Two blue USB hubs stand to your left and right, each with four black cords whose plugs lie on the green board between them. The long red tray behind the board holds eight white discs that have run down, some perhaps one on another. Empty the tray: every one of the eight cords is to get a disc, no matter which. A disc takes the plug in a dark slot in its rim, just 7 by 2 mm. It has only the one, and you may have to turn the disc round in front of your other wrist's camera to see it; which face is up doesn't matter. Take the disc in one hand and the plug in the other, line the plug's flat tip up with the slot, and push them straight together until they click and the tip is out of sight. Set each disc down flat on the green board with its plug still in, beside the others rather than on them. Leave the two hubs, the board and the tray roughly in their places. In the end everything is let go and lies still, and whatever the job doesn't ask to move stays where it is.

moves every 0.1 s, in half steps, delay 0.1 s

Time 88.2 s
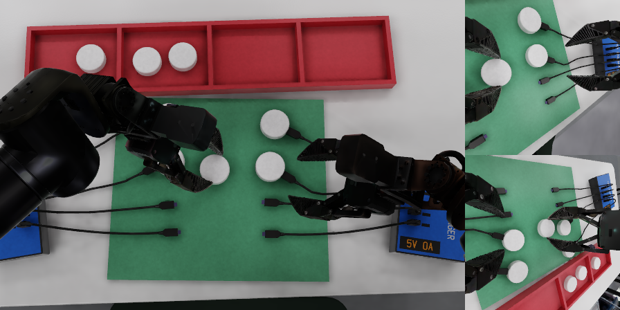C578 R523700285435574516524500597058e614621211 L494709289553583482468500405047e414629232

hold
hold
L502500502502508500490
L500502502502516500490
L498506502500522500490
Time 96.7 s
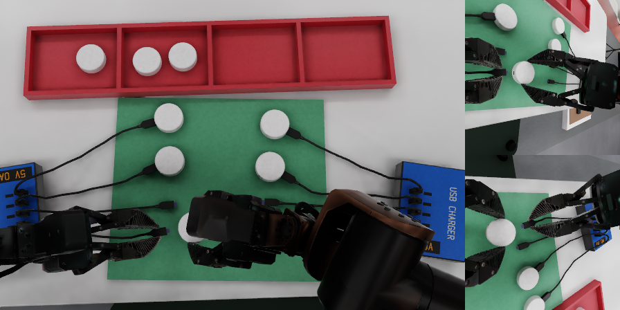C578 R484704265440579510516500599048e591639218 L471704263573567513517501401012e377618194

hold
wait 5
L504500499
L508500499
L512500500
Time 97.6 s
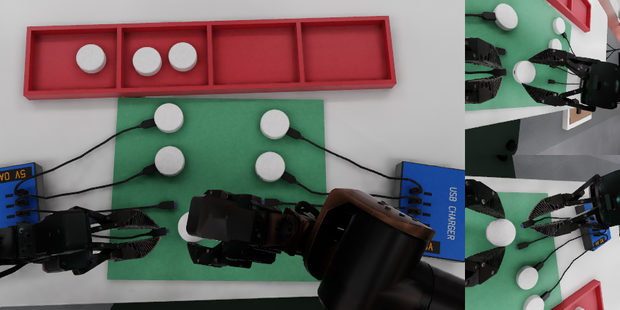C578 R484704265440579510516500599048e591639218 L471704263573567513517500401012e377618194

L510500503
L510500503
L508500503
L508498503
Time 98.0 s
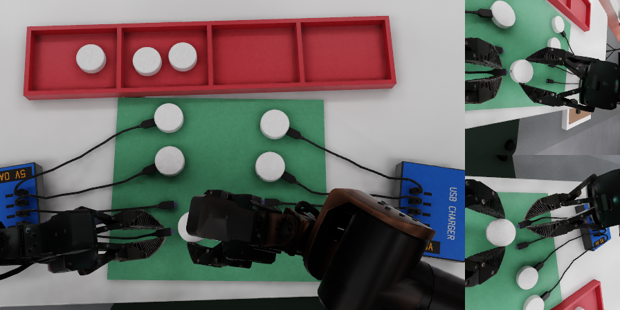C578 R484704265440579510516500599048e591639218 L473704263573567513517500401012e378619195

L506498503
L508498503
L508500503
L510498503
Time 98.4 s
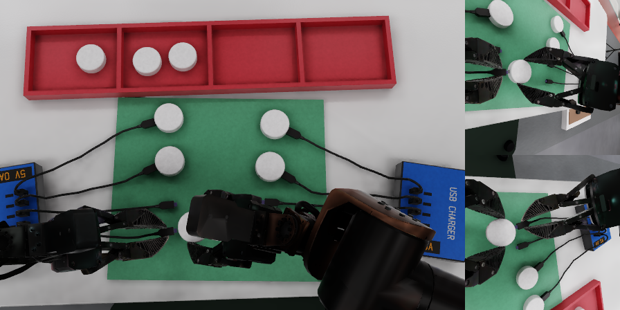C578 R484704265440579510516500599048e591639218 L474704263573567513517500402012e378620195

L515498504
L514498502
L516498502
R496498499 L520496501
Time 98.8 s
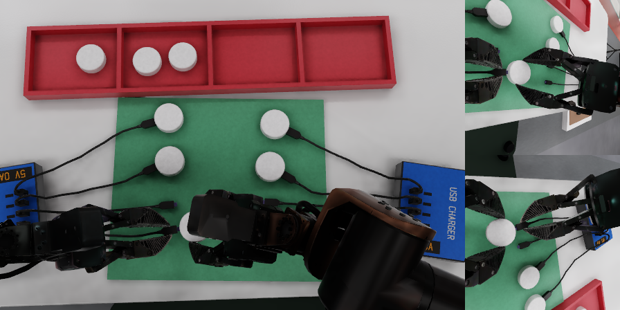C578 R485704266440580510517500599048e591639218 L476704264573568513518500402012e379621196

R494498499 L522496501
R494496497 L518496500
R494496497 L512496498
R494496497 L512494498
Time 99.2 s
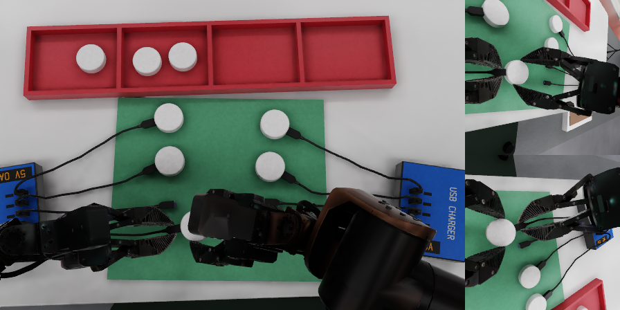C578 R485704266440580510517500599048e591639218 L477705264572568513518500402012e380621197

R494496497 L512494498
R494496497 L510496499
R494496497 L510496499
R494496497 L512494498
R494496497 L512494498
R494496497 L506496497500502498520
R494496497 L501496496500502498520
R496498497 L497496496502502498516
R506504501 L490500497500500500507
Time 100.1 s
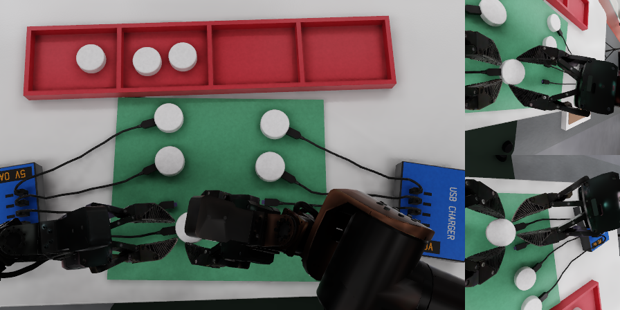C578 R483703265439579510516500599048e591639218 L478704264573567513517500401027e379621197

R506504501 L485492496
R504504501 L484480498
R493504493 L472468504502498502500
R483506482 L459460509503496504500
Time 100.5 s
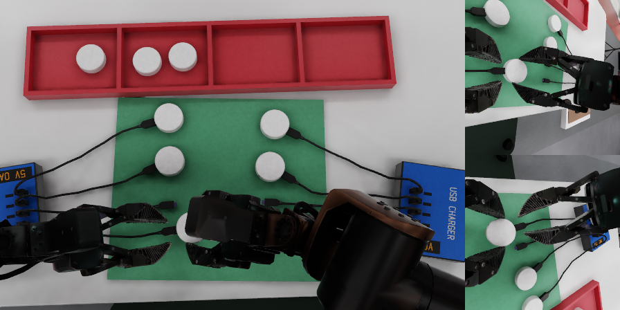C578 R483704265439579510516500599048e590639218 L475701263573567512517499401031e378619196

R465506464 L465474537501494504530
R453506452 L478490563501494504530
R453508452 L488500578501494504523
R460512459 L493502582501492504508
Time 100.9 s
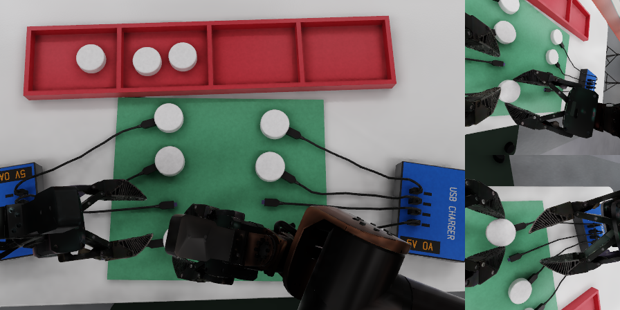C578 R477705259440579510516500599048e586642217 L469698270571569514521499402056e377616197

R477512475 L496500559503494504500
R486516486 L493500555503496504500
R495526495 L493504568501494504500
R497520494 L495500551
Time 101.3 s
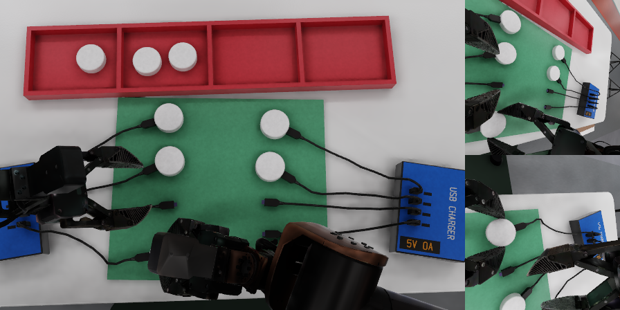C578 R473708255439579510516500599048e583645216 L468699282568571517524499403060e381620203

R499514496 L495500551500496502500
R498508500 L492506564499494504500
R498506498500500500514 L494504573501492506500
R498502498500500500511 L493502571501494506500
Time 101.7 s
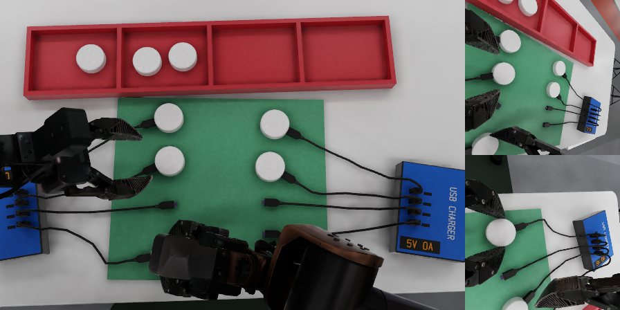C578 R473711254440579510516500599049e583645215 L467700295566573520529500404060e388624210

R498500498500500500508 L493504568501494504500
L493504566501492504500e537516533
R500488500 L492506562499492506500
R504474499 L496502561499492504500
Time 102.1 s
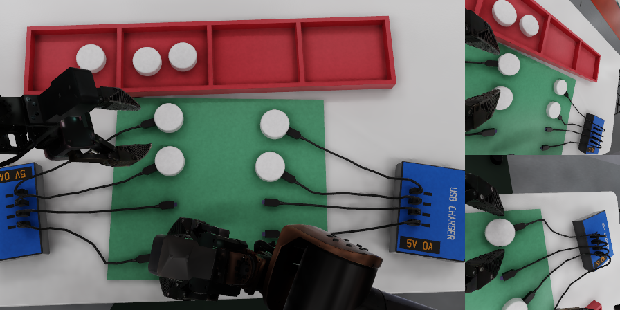C578 R473710254440579509516500599057e584645215 L466701307562575522533500406060e394626218

R521458505 L494502559501492504500
R538452511502502502500 L493504553501494504500
R554468525 L494504549499494504500
R559482535503502504500 L494502549499492504500
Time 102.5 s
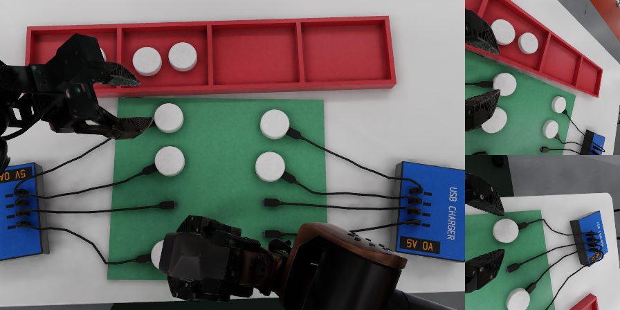C578 R479702256439579510516500599057e589642215 L465702318560577524538500407060e402626225

R564494542 L494502547499492506500
R562496542 L494504543499494506500
R558496541500502500500 L495502541499494504500
R558496543500504500500 L493502539499494504500
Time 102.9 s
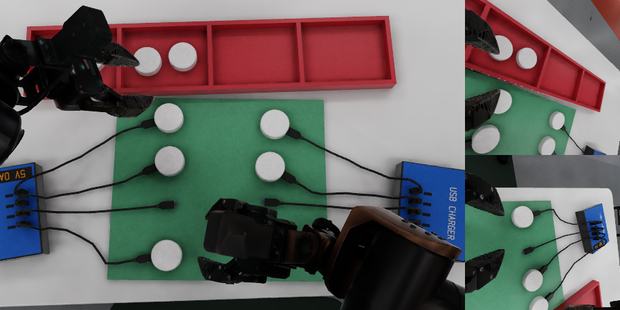C578 R491702263438578511517500599057e598637213 L464703326556579526542499409060e408625231

R556498539 L495502535499494506500
R553498537502504502500 L496500533499492506500
R551498536e524488485 L496500531499492504500
R549500532 L494502529499494504500
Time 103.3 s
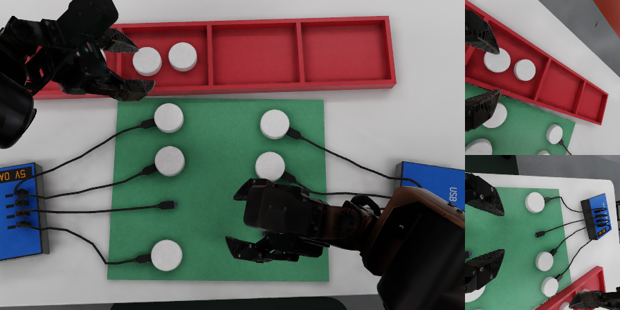C578 R500701270437577513519499598057e604633212 L464703332553581527546499411060e414624235

R544500528498504502500 L495502525499494504500
R544498530 L497500523499494506500
R542498529 L496500519501494504500
R538498527502502502500 L496498515501496504500
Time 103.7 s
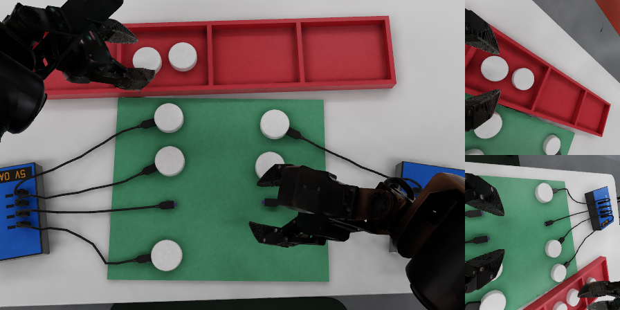C578 R509701276437576513520501598057e607631210 L463704337549582528550500414060e420622238

R536498528 L495500507
R537500521500504500500 L499496504
R533500520
R529498518
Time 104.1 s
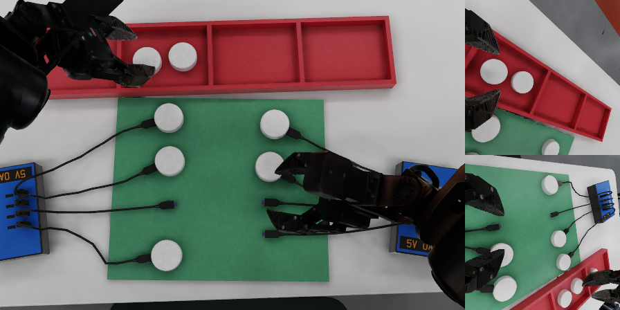C578 R516700280436576515522500598057e610629209 L463704337548583529551500414060e421622239

R518500512500502502500
R516498514
R515500510
R515498510
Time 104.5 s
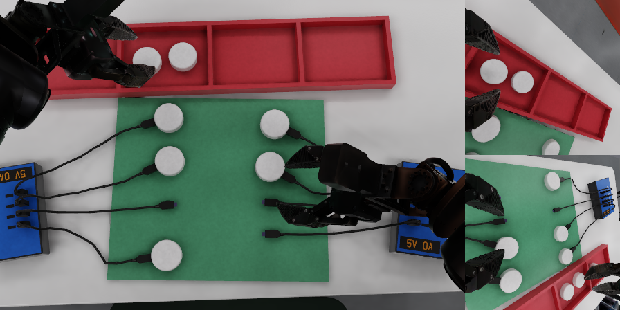C578 R519700282436575515523500597057e611628209 L463704337548583529551500414060e421622239

R513498510500502502500
R514498512
R515500508
R511498507
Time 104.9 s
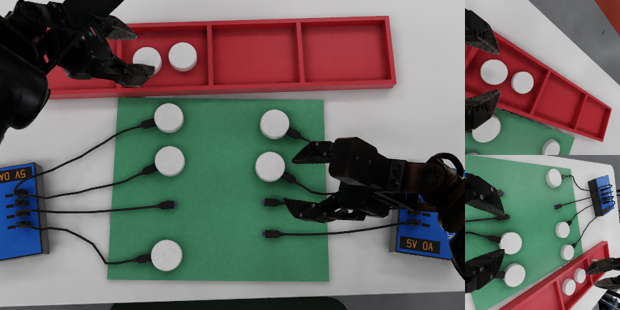C578 R521700284435574516523500597057e611627208 L463703337548583529551500414060e421622239

R511498507500502500500
R507498505
R503498504
hold
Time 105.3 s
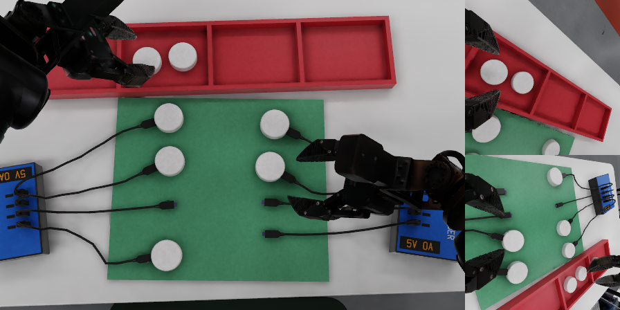C578 R523700285435574516524500597057e612627208 L463703338548583529551500414060e421622239

hold
L502508500
L502516500
L502528500
L504536497
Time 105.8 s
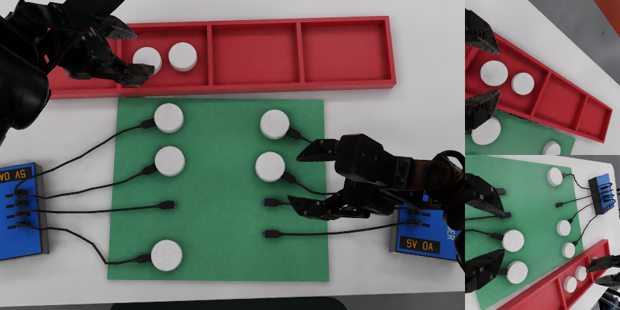C578 R523700285435574516524500597057e612627208 L463705338548583529551501414060e422622239

L501534494
L501526494
L501514496498500498474
L503508496500500498474
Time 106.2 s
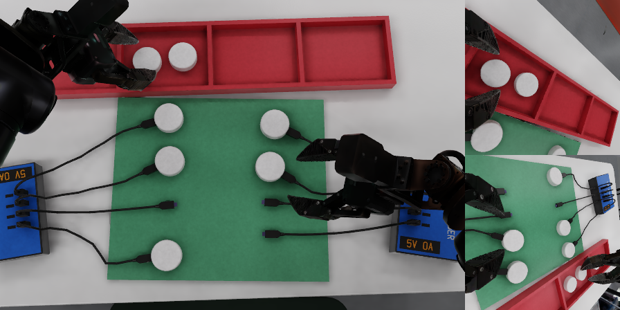C578 R523700285435574516524500597057e612627208 L463710338548583529551500414055e426623240

L502504498500500500479
L502504498498500500487
L502502498498500500487
L502504498500500500487
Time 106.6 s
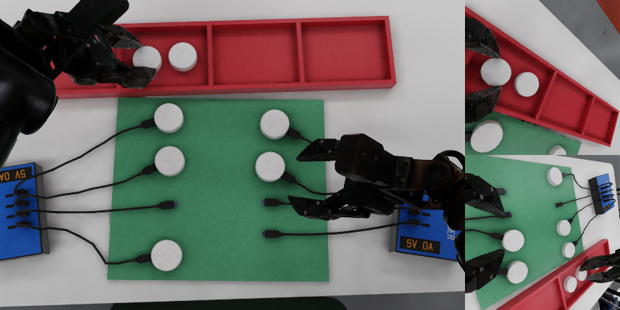C578 R523700285435574516524500597057e612627208 L463710338548583529551500414048e425623240

L502490498
L500476498
L507458493500498498490
L515448488502496498490
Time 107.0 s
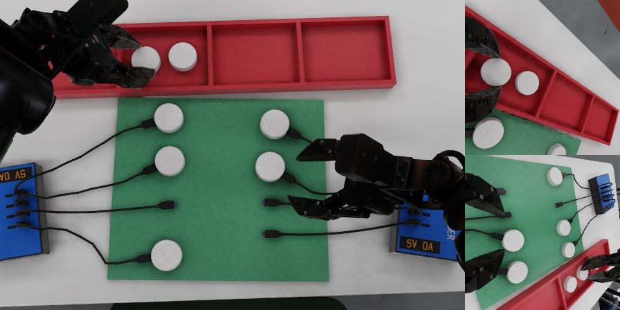C578 R523700285435574516524500597057e612627208 L463708337547583529552500414048e423623239

L530464468502494500490
L542484448500494498490
L550496435500496498490
L544498438500496498490
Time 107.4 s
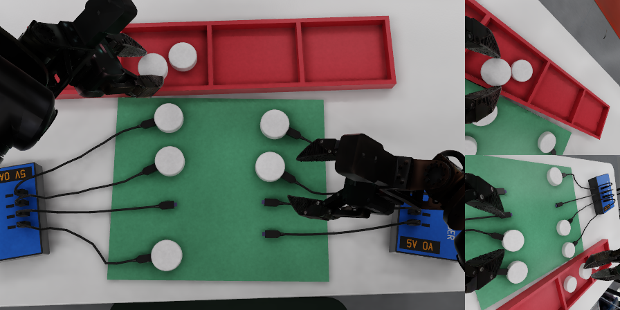C578 R523700285435574516524500597057e612627208 L468702328545583532557501418048e413626233

L546498439500496498490
L541500444500494498490
L541500446500494498490
L538500449500494498490
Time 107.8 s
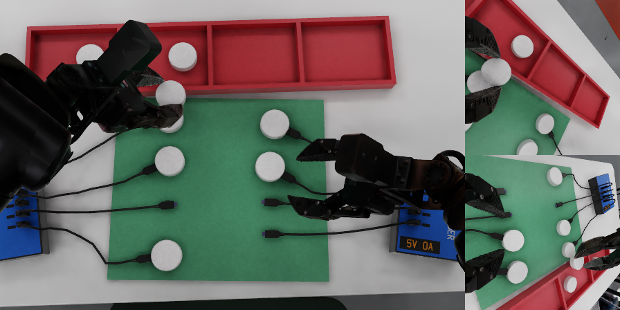C578 R523700285435574516524500597057e612627208 L476703317544583534561500420048e410632226

L536498449500494498490
L534498451500494498490
L536498455500494498490
L537498457500494498490
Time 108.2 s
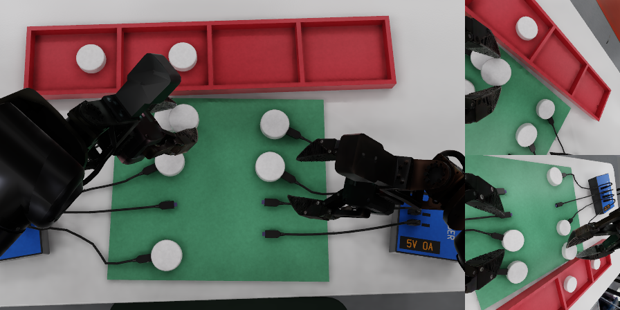C578 R523700285435574516524500597057e612627208 L481703308542583536564501423048e410637222

L535498459500494498490
L531500460500492498490
L529500462500492498490
L530500464499494496490
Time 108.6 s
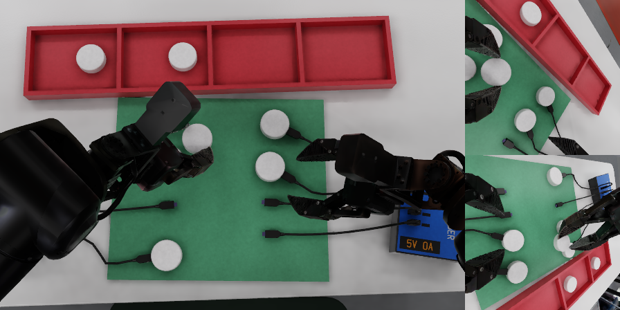C578 R523700285435574516524500597057e612627208 L487703300540584538568501427048e413643217

L528498468499494496490
L524498471500494498490
L523500473500494498490
L519502477500492498490
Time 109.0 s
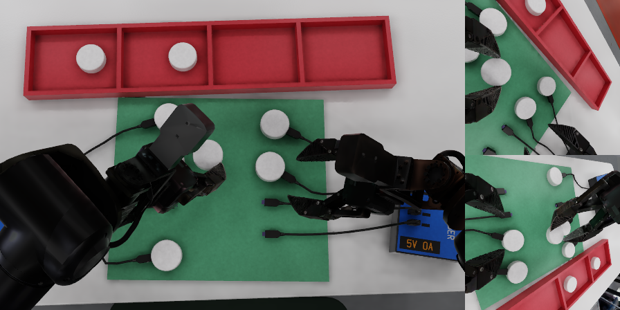C578 R523700285435574516524500597057e612627208 L491703293538583540572501430048e417648212

L512502486e501504494
L509508493500496498490e492496499
L495514505500494500490
L500514500
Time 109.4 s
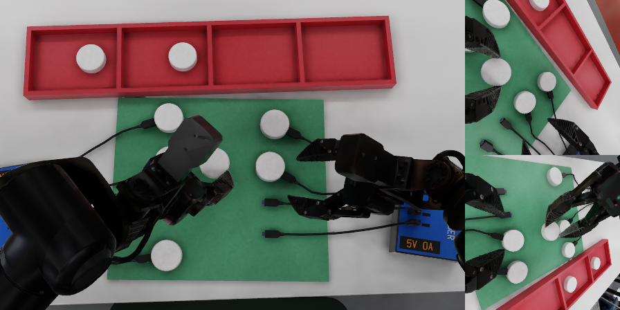C578 R523700285435574516524500597057e612627208 L493705292537583542574501433048e419650210

L502514498500496500490
L504512501500494500490
L504514499
L502510502500496498490e490494503
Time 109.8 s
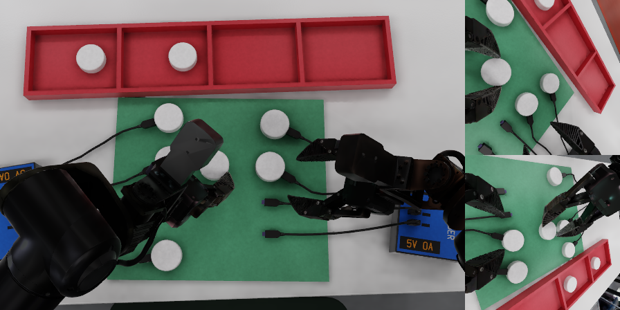C578 R523700285435574516524500597057e612627208 L493707291536583543576500435048e419651209

L500510502e488492504
L496506503
hold
hold
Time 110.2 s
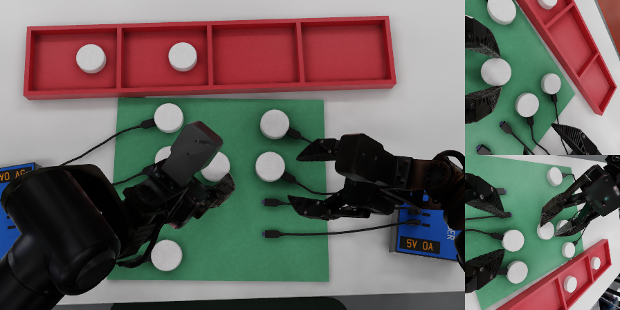C578 R523700285435574516524500597057e612627208 L493709291536583543577500436048e418650209

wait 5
L498504500
L498510498500498500490
L498514498
L499514494
R490502501500502500500 L499508496500500500514
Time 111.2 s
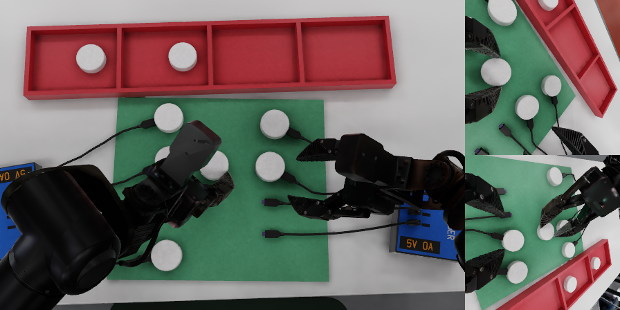C578 R523700285435574516524500597057e611627209 L493710292536583544578500437048e417650209

R480504505500504500500 L499506496500500500514e489492508
R460504505500508500500 L500504498500500500511e487490510
R450506507500510498500 L498502500500500502505
R444504505500508498500 L498490498
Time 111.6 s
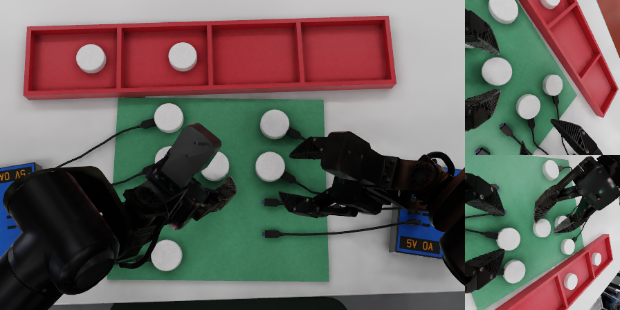C578 R518701287437575520529500596057e609629210 L493711291536583544578500437060e416649209

R448504507500508500500 L497480494500504500500
R450506507500508500500 L492466489502510498500
R454506506498510498500 L482462482504516497500
R456506506498510498500 L473472479507522495472e421454496
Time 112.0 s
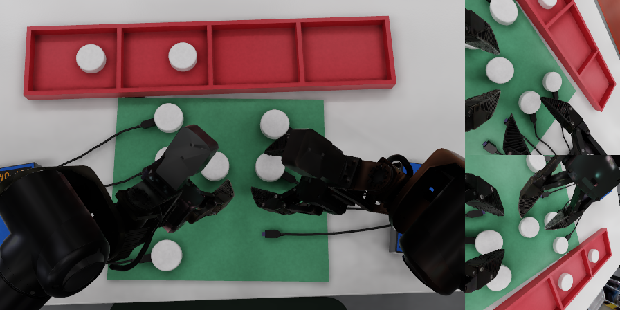C578 R508703288440576524536499593057e602634213 L492707289538582542574500433060e412647209

R459502507500510500500 L470486474507526495472e412446489
R464504505500510500500 L462502471506526497478
R466506502498510498500 L464504474505526495492
R468506502498510498500 L464506474505526495500
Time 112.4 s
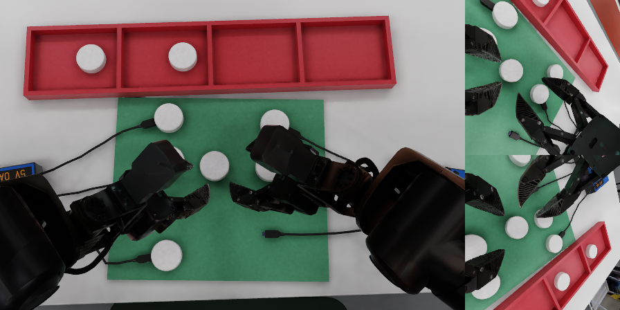C578 R500704290443577528544499590057e594639216 L485704284551578537559500419033e396637206

R468504504498510498500 L466506474503524496500
R474506501498510498500 L471508476503524494500
R474504501498510500500 L469508480503524494500
R478506501498510500500 L467510480501524494500
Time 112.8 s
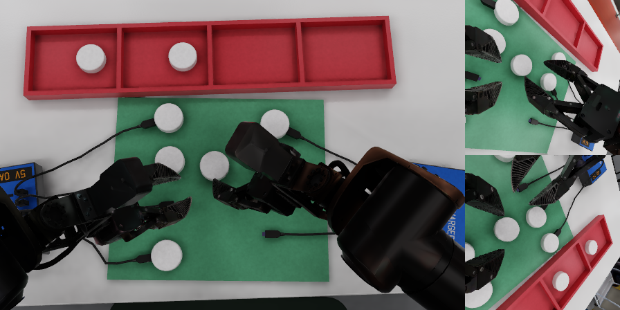C578 R495704291446578532551499586057e587642217 L479704279561574529542500409033e387630202

R480504501498510498500 L472508484501522494500
R488504500500506498500 L481506494502512498500
R492502499500504500500 L483506494502512498500
R496502499 L487502492501516494500
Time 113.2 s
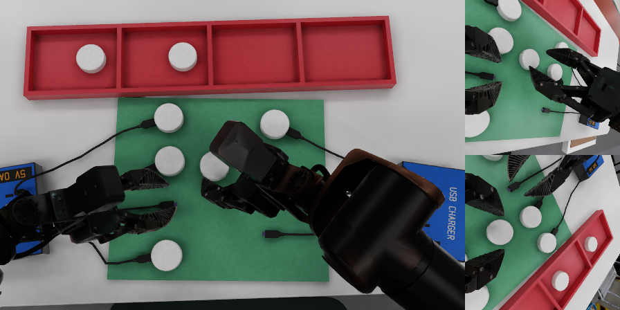C578 R492705292449579534555499584057e582645217 L476705277566572521531500405033e384627200

R494502499498502500500 L481506494501512496500
R496502499 L483506496501514496500
L485504494501518494500
L486504498501514496500
